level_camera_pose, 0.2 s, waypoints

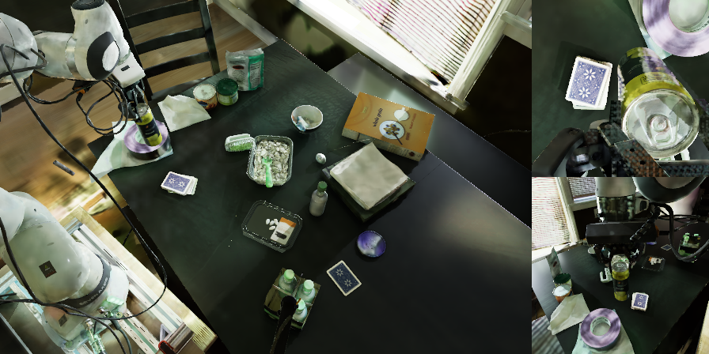R -371 816 737, 5 100 -1, 4 1 100, 57. Camera 1086, 0 85 53, 100 0 0
R407704434505600499504501600057

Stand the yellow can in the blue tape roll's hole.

R400707446503600500506500600035
